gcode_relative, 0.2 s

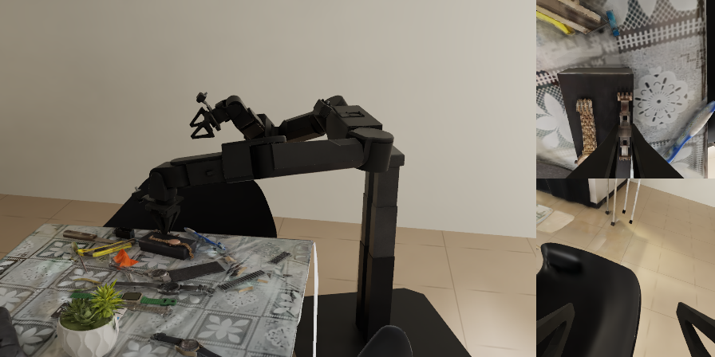R 612 -270 199, 86 -9 -51, -2 -99 14, 99. L 725 250 52, 3 -3 -100, -56 -83 1, 12. Base. Camera 705 1944 819, -15 -93 -34, -99 16 0

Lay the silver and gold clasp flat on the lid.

T2 G91 G1 X0.4 Y5.3 Z0.2 A0.1 B-0.2 C0.6 S5.8
